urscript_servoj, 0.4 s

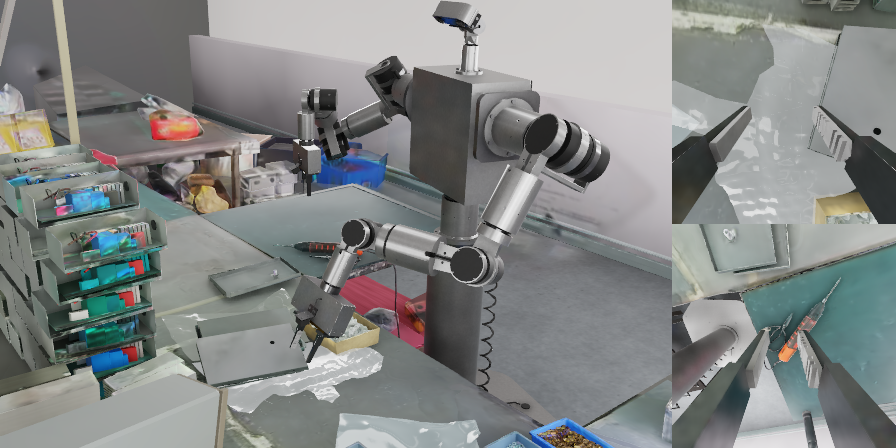R joints 144 -51 41 118 72 -116 -117, 290 -448 247, -1 -1 -100, 2 -100 1, 24. L joints -118 -89 146 -78 -2 78 -75, 539 272 114, 44 1 -90, 30 -94 14, 53. Camera 951 1612 924, -32 -88 -34, -94 35 0
servoj([2.5143, -0.8872, 0.7186, 2.0551, 1.2480, -2.0314, -2.0419]) # right
rq_move(175) # right
servoj([-2.0562, -1.5495, 2.5435, -1.3537, -0.0355, 1.3676, -1.3111]) # left
rq_move(83) # left

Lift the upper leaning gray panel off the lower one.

servoj([-1.9917, -1.7580, 2.6445, -1.0886, 0.3167, 1.1063, -1.4477]) # left
rq_move(82) # left
